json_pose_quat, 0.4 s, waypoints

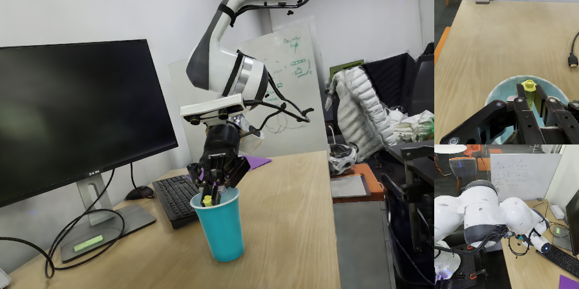R 593 120 119, 7 83 -55, 100 -9 -1, 16. Camera 419 544 294, 30 -94 -17, -94 -26 -22
{"arm": {"position": [0.593, 0.120, 0.119], "rotation": [0.323, -0.649, -0.593, -0.350], "gripper": 0.016}}

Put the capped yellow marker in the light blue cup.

{"arm": {"position": [0.591, 0.119, 0.122], "rotation": [0.325, -0.649, -0.592, -0.350], "gripper": 0.000}}
